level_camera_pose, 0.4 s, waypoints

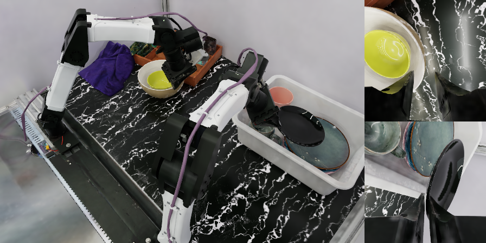R 268 620 532, 65 70 29, 74 -68 -1, 4. L -29 701 791, 20 92 33, 51 19 -84, 30. Camera 823, 0 76 65, 100 0 0
R567655383565570529574432499004 L493675448520592533551519416030

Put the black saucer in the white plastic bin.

R582654389555574538580440501000 L492676448518592535552521417030
